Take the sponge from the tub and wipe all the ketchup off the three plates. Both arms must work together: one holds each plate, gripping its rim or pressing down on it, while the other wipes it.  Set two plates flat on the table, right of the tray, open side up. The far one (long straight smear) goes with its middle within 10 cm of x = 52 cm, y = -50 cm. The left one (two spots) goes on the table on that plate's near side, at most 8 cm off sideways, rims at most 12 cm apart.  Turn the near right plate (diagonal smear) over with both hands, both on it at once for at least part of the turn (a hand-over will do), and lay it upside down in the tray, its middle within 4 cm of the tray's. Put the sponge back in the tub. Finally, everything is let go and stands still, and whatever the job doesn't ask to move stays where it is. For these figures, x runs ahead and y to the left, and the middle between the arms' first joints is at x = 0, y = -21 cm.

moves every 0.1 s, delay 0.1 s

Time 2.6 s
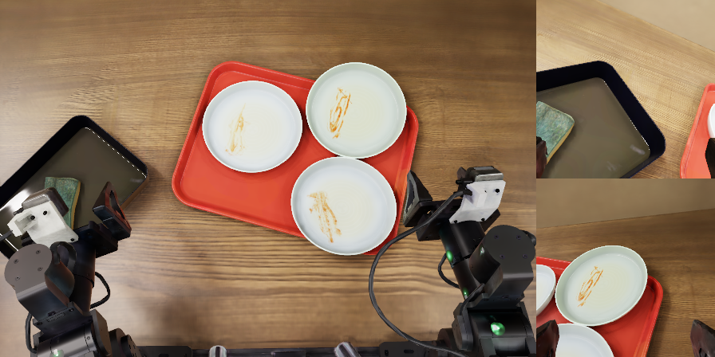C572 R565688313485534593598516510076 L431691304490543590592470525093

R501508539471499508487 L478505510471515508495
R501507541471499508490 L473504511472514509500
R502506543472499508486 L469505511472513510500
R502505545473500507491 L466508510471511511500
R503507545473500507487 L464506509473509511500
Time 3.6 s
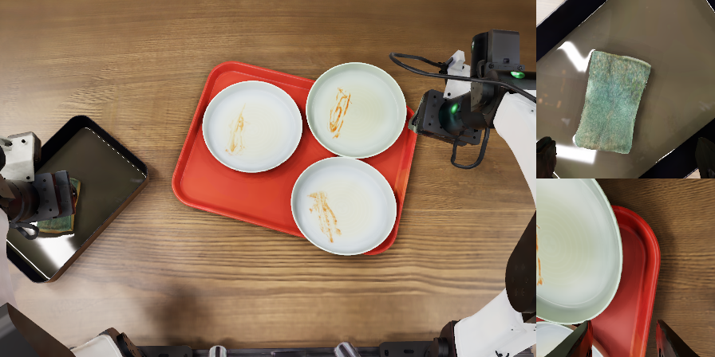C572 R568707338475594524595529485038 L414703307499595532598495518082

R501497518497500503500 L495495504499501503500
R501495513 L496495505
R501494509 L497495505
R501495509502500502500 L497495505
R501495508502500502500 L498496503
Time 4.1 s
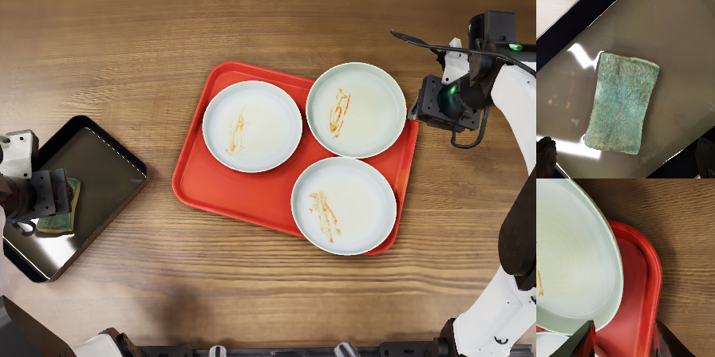C572 R568708343473595516594529483035 L412703308497596529599498517082

R501495508502500502500 L499498502
R500497506
R499499504
hold
hold
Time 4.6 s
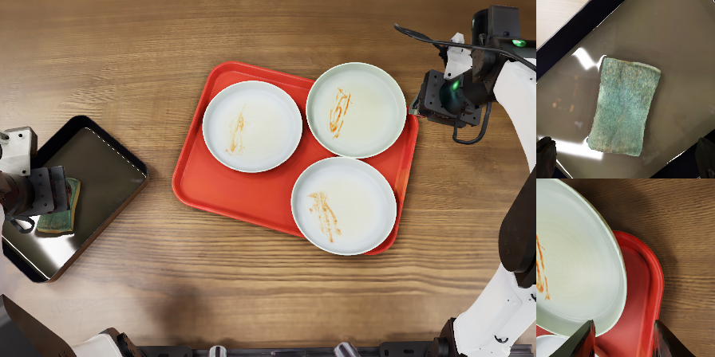C572 R568707345472594518594531483035 L412702308496595529599499517082

hold
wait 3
R498510499501501500500 L500508501501503500500
R496521499502501499500 L499517502501506500500
R492533497 L499533503500511500500
R489540492497501500500 L501548499498515499500
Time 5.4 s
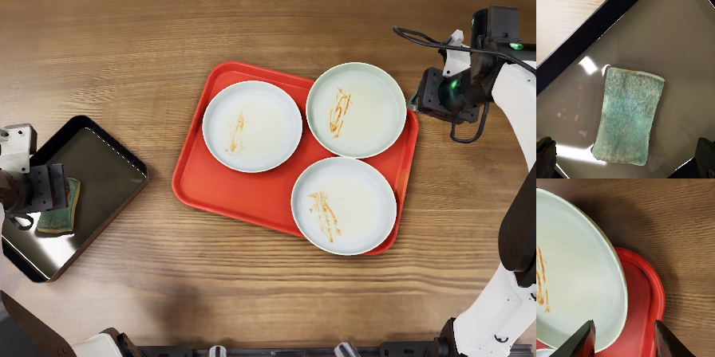C572 R568708348472593523594532485035 L410702310495595531599500515082

R489536494496501500500 L504551496497517497500
R488531493495500500500 L505545495498516497500
R490521494495500500500 L506532495499511497500
R492515494496500499500 L507523493499507497500
R493511494497501499492 L507515493500503496494
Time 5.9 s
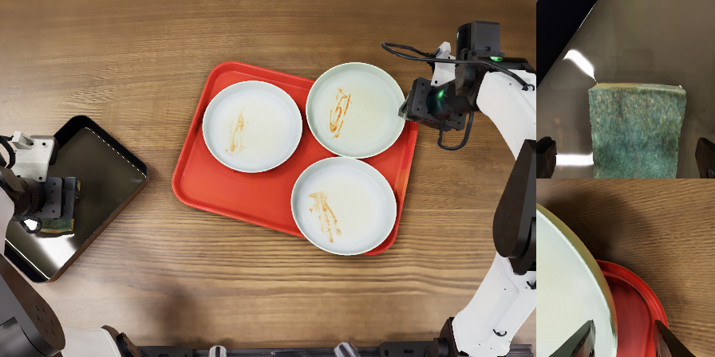C572 R567719349472593522593532484035 L409719312499596530600502496082

R494507495498501499492 L506511494500501496494
R495506494498501499469 L506509493500500496483
R495506494498500499472 L505508494500500497485
R495506494498500499493 L505508494501500497466
R497506494 L505508494500500497473
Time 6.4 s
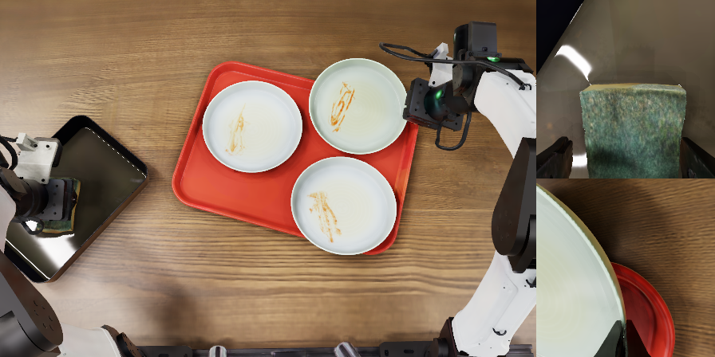C572 R566719349471593522593533484002 L410720312500596529600502494063

R497506494498500498500 L504506494500500497487
R497506493497500499500 L504505494499500497493
R498506493 L504504495499500498493
R498506493 L503503496499500499493
R498506493 L503485497
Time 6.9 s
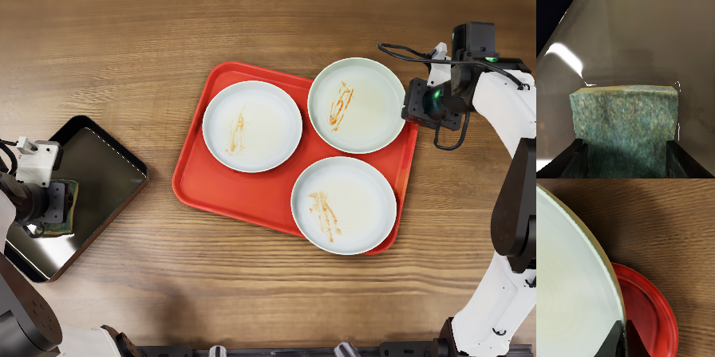C572 R565719349471593523593533484002 L410721311502595531600500493044

R498506493 L503467497
R499506493 L509446504
R499506494 L511431518506500503490
R499506494 L530437535511501506490
R499505494 L551451542512501506490
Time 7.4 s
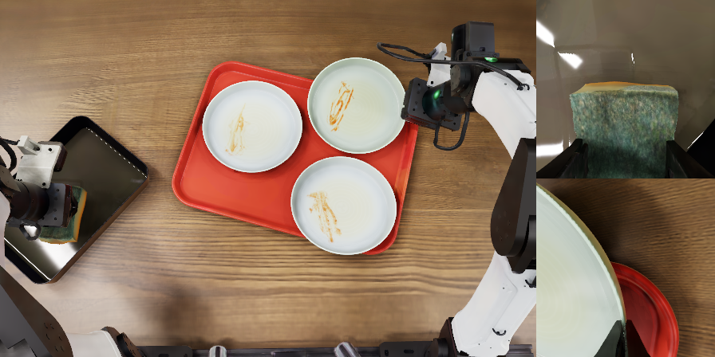C572 R565719349471593523593533484002 L417711308507597524599494491044

R499505494 L568467538508500503490
R499505495 L569473536507497502490
R499505495 L568472537508495503490
R499505495 L568469541510494503490
R499505495 L568469544511494502490
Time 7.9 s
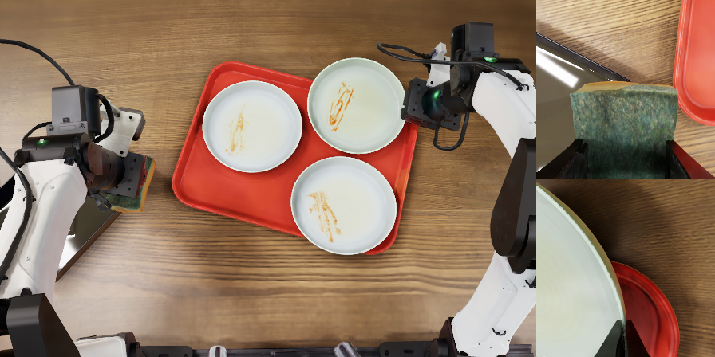C572 R565719349471593522593533484002 L450704318511596527598495478044

R499505495 L569473544510493501490
R499505496 L571475543509494501490
R500505496 L573474543510494501490
R500504496 L574473543510495500490
R500504496 L574473541509495500490
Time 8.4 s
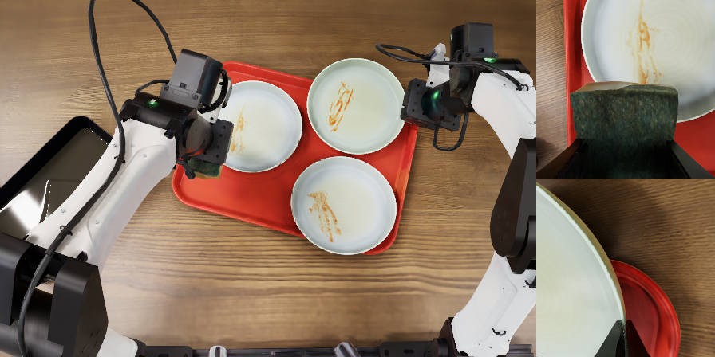C572 R565719349471593522593533484002 L483699331512594531596497474044

R500504497 L574474540509496500490
R500504498 L576474539510496500490
R500504498 L575481538510497499490
R500504498 L573488537510497499490
R500504498 L562501532509497499490
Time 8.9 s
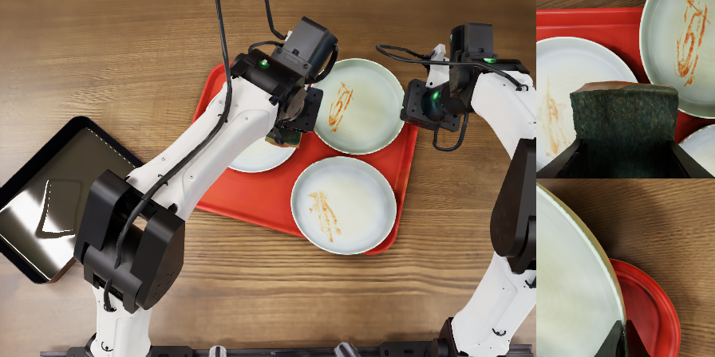C572 R565719349471593522593532484002 L516696343513593534595498470044

R500504498 L553510528509497499490
R500504498 L538508522508497500490
R500504498 L528501520508497499490
R500504498 L517490516508497499490
R500504498 L510483513508497498490
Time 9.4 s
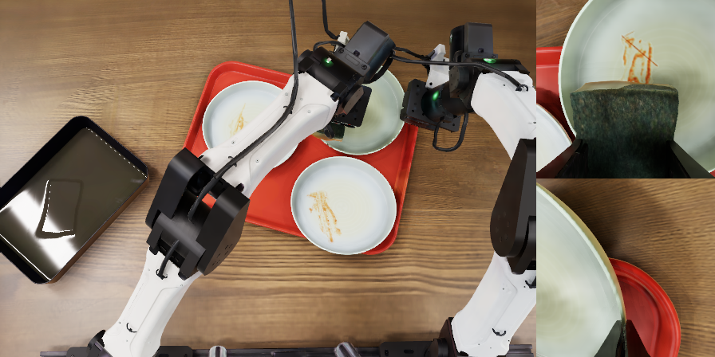C572 R565719349471593522593532484002 L532706349513593535595499469044

R500504498 L507481511508497498490
R500504498 L507481510507497499490
R500503498 L506482510507497499490
R500503498 L507481510507497499490
R500503499 L504487506505498499490
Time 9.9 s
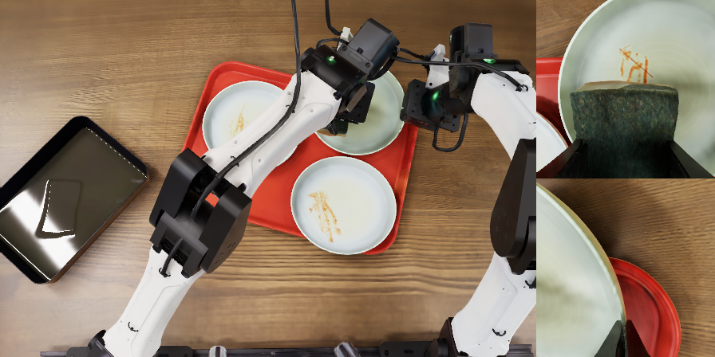C572 R565719348471593522593532484002 L534705351513591538595499470044

R501503499 L503492504503498500490
R501503499 L501496502
R501503499 L501497502
R501503499
R500503499 L499503499
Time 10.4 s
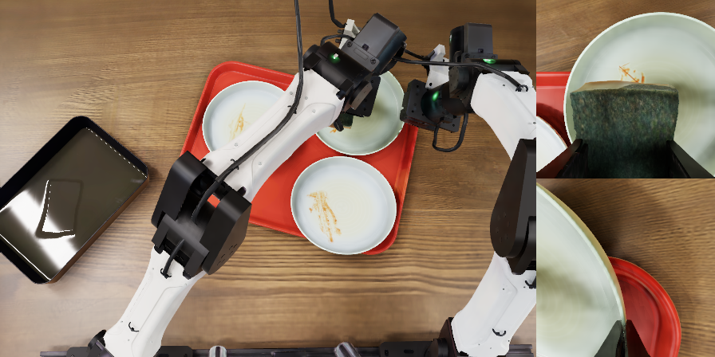C572 R565719348471593522593532484002 L535701352513590543596499472044

R500503499 L499503499
R501503499
R501503499
R501503499
R500504500499500500514
R500505500500500499511
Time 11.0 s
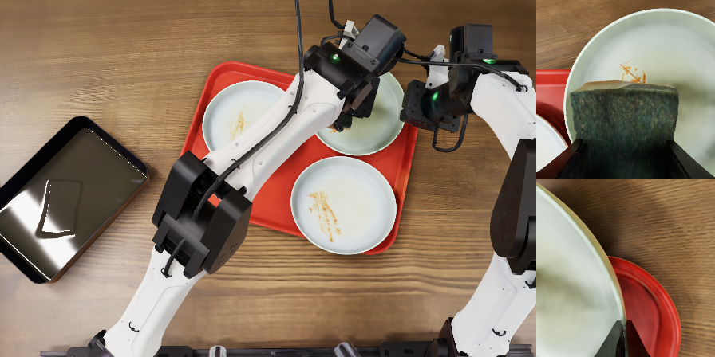C572 R564720348471593521593532484004 L535702352512590542596500472044

R500503502501500500507
R502492509504501500500
R503488512505501500500
R504488512505501500500
R503488513505501500500
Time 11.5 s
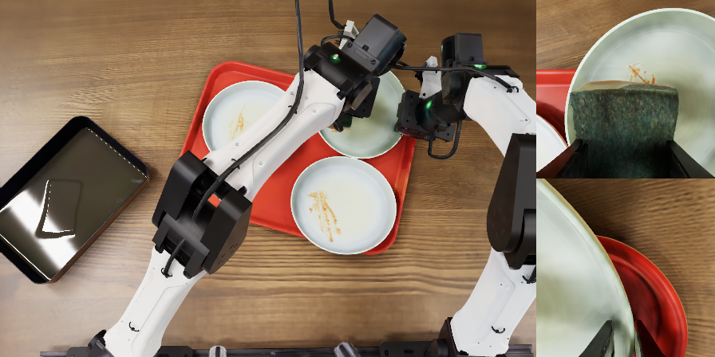C572 R563724345472595516594531483013 L535702352512590542596500472044

R503488513505501500500
R503488513506501500500
R503488512505501500500
R503488512505501500500
R503489512505501500486
R503490510505501500486
R504496505503501499494
R506501500
